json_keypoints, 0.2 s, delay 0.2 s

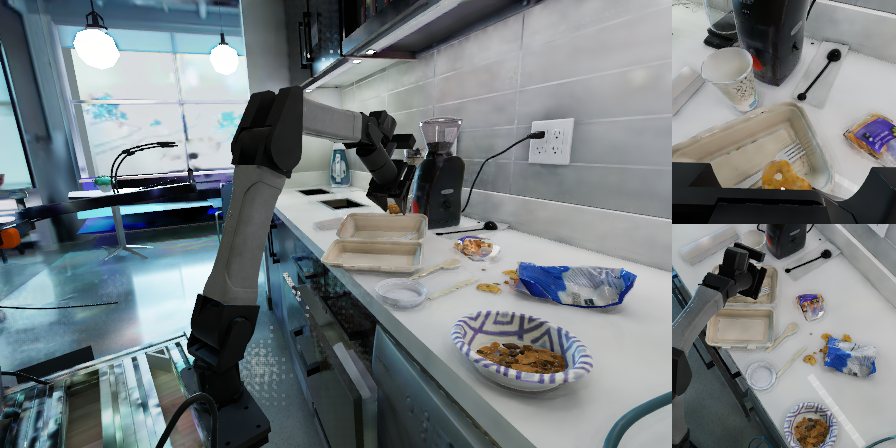R 514 143 112, 73 17 -66, 21 -98 -2, 51. Camera -103 -444 283, 58 78 -23, 80 -60 -4
{"arm": {"points": [426.5, 122.7, 191.4, 506.8, 177.8, 112.8, 521.4, 108.5, 111.1]}}

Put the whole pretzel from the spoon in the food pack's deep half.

{"arm": {"points": [418.5, 172.5, 178.9, 488.3, 242.6, 102.9, 517.2, 180.4, 103.0]}}
